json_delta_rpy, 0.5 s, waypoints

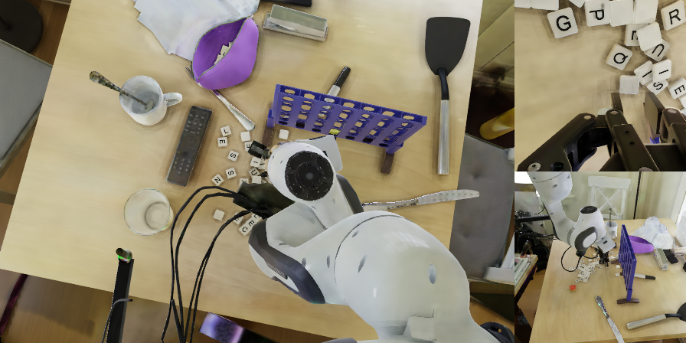R 496 271 33, 21 18 -96, 4 98 19, 28. Camera 297 236 1051, 16 6 -99, 39 -92 1

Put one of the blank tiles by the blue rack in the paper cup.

{"arm": {"position": {"x": -9.2, "y": -2.7, "z": 4.6}, "rotation": {"roll": -0.1, "pitch": 0.2, "yaw": 0.0}, "grip": 0.32}}
